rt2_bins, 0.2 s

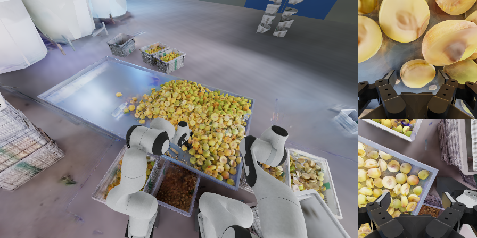R 269 -425 716, 0 0 -100, -100 -2 0, 85. L 510 -28 403, -4 -9 -100, -47 -88 9, 69. Camera -123 6 1545, 64 3 -76, 7 -100 2

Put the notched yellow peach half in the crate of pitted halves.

0 128 128 128 128 128 128 0 128 128 129 128 128 128 46
